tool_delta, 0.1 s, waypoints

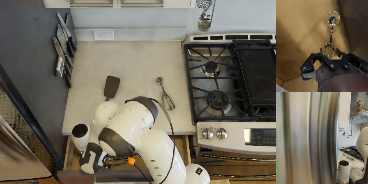R -250 1393 513, 0 100 1, -46 1 -89, 61. Camera 1245, 0 83 56, 100 0 0

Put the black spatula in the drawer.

R506501414499500500500
